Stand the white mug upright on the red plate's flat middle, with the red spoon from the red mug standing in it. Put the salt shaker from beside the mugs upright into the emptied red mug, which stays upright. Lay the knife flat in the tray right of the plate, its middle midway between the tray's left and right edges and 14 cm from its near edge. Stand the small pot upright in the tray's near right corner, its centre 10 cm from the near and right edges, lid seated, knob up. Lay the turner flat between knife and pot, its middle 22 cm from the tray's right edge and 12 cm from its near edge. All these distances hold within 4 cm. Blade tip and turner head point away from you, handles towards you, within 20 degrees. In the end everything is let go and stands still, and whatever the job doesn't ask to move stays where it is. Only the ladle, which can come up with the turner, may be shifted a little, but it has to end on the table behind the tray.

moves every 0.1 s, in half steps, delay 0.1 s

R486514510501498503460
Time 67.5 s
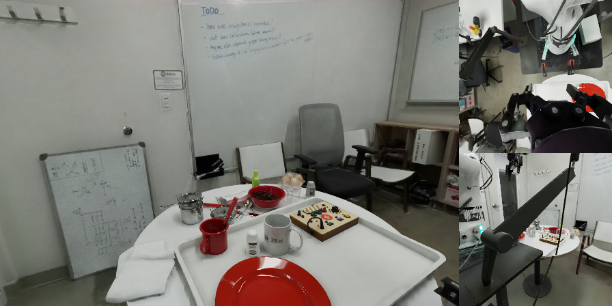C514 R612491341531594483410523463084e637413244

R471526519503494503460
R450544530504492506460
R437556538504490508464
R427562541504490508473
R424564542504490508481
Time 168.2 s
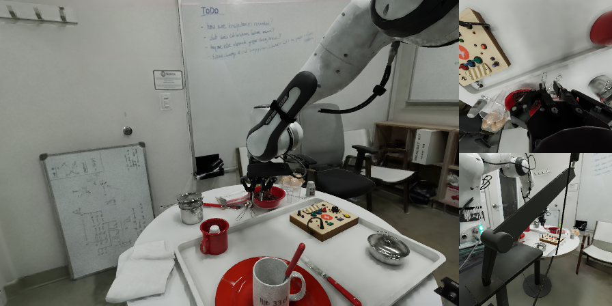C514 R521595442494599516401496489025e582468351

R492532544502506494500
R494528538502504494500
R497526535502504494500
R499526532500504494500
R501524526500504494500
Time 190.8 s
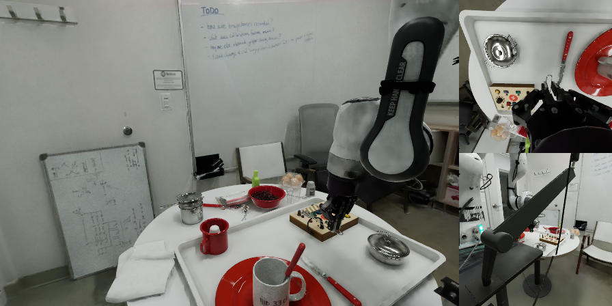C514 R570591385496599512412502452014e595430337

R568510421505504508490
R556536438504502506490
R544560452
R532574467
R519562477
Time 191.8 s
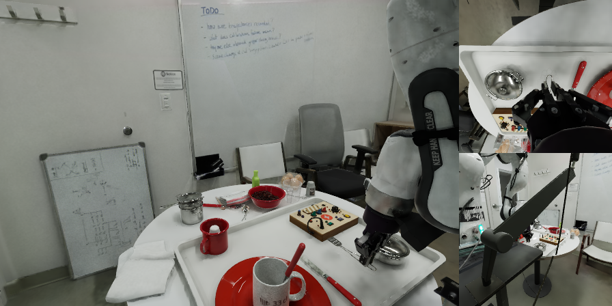C514 R584607372493599514411500453014e589445346

R503520499
R497516497
R497512497
R498512499
R499514497
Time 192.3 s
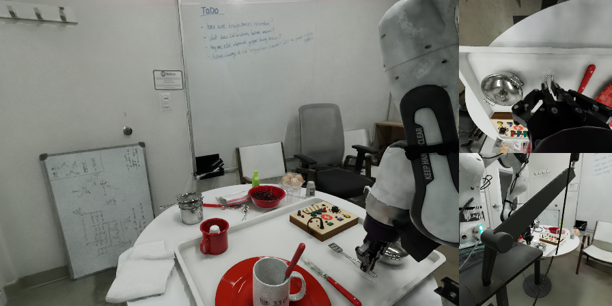C514 R585612372494599515412502453014e588451348

R499514497
R497508497
R497502497
R496498499
R496494499
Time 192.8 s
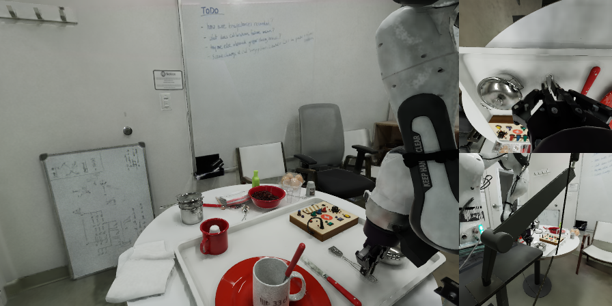C514 R586615372494599515412502453014e587454349

R497492497
R497492497
R500494496
R502494494
R502494494
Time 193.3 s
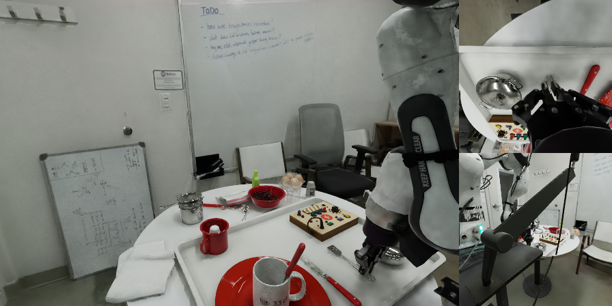C514 R585615373492598516412501453014e588454350

R502496494
R501496496
R499496497
R500496500
R499496502
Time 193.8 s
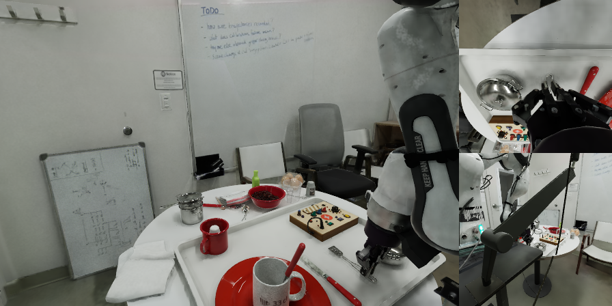C514 R585615372492598515412500453014e588454350

R499496502
R499496502
R499496502
hold
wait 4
R501500498498500499516
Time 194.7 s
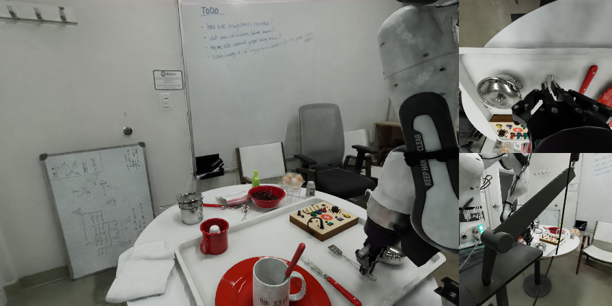C514 R585614372492598516411500453014e588453350

R501500498498500499516
R501500498498500499516
R501502498498500499509
hold
hold
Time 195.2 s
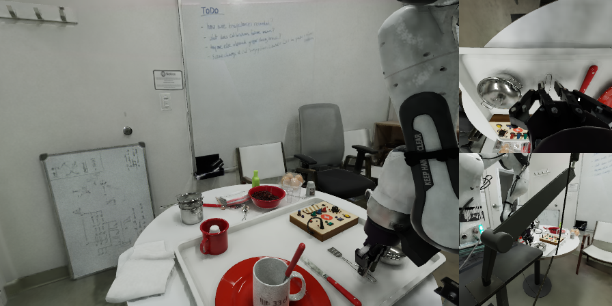C514 R585614372492598516411500453030e588453350

hold
hold
hold
hold
hold
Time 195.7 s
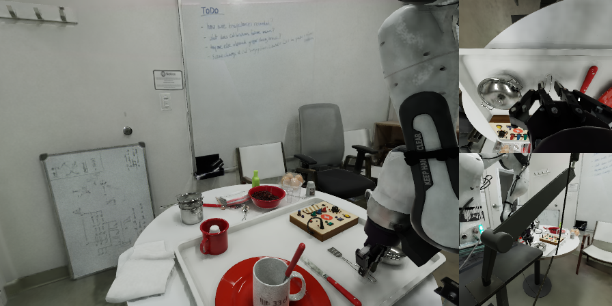C514 R585614372493599515411500453030e589452349

R499472502
R499442502
R496396505498500499540
R494358504494498498540
R488332510489498496540
R484318515485498494540
R488360510491500496535
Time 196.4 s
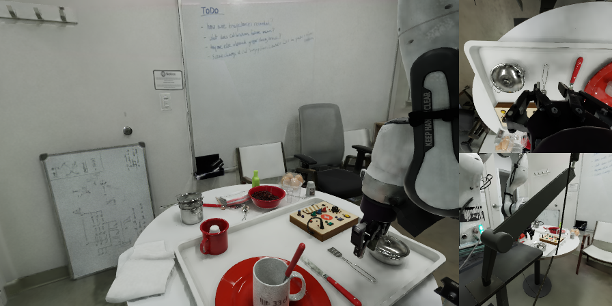C514 R583598374494599511412500452053e596436341

R491362514489502494527
R488366510488502493518
R479374511486500492510
R480376520488500493500
R485416516493500495500
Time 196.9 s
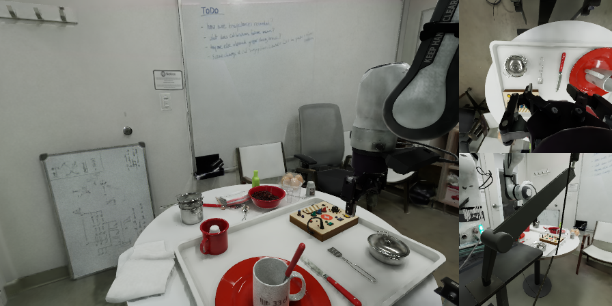C514 R580573378499600502412500452084e613415325

R484454509
R484486503
R485502501
R487506501
R484506503
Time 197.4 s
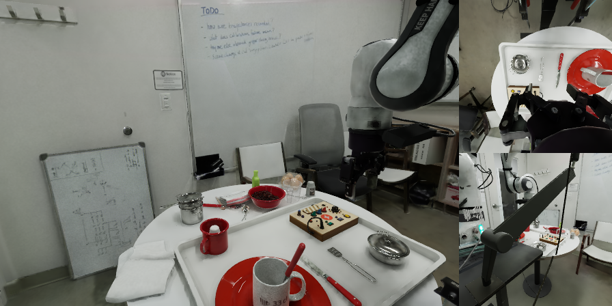C514 R580564379502600500413502451084e616410316

R486506503
R488506504
R490506505
R492506505
R493504508
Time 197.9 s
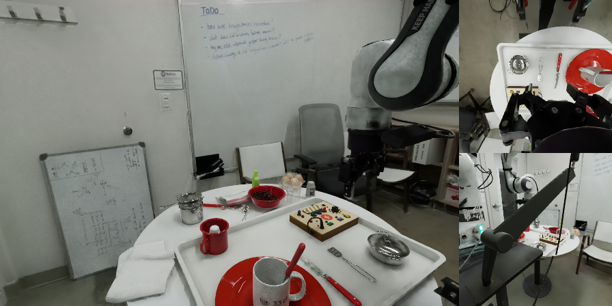C514 R579564379501600499412501452084e615410317

R493502506
R496500505
hold
hold
hold
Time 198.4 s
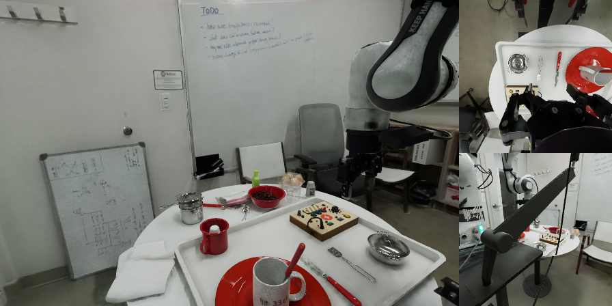C514 R578565379500600500412500452084e615411318

hold
hold
hold
hold
hold
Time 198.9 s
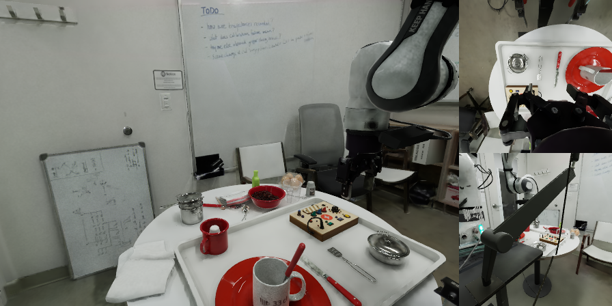C514 R578564380500600500412500452084e615411318

hold
hold
hold
hold
hold
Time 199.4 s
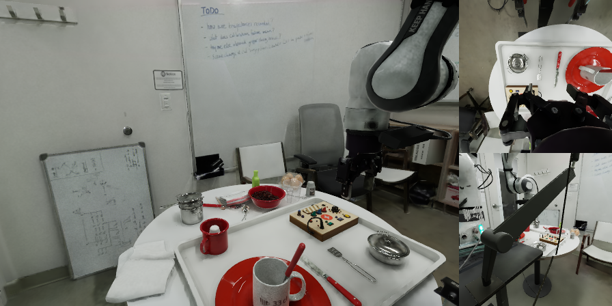C514 R578564380500600500412500452084e615411318

hold
hold
hold
hold
hold
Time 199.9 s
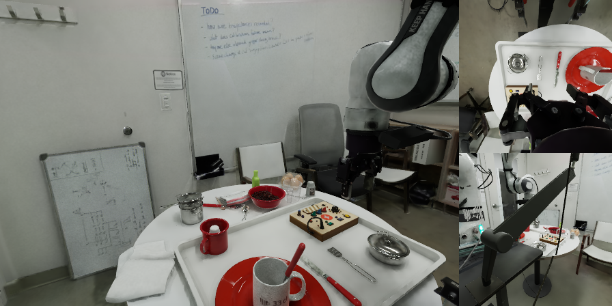C514 R578564380500600500412500452084e615411318

done
